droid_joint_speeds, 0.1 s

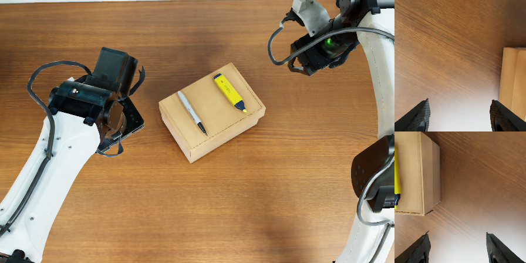R joints 1 123 125 -84 -15 -29, 444 -199 208, 14 28 -95, 50 -85 -17, 46. L joints -18 89 76 -63 -7 -49, 320 172 180, 25 4 -97, 53 -84 10, 48. Camera 30 33 916, 36 -2 -93, -3 -100 1

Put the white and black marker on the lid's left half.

[0.00, 0.00, 0.00, 0.00, 0.00, 0.00, 0.48, 0.19, -0.22, -0.10, -0.01, 0.07, 0.18, 0.48]
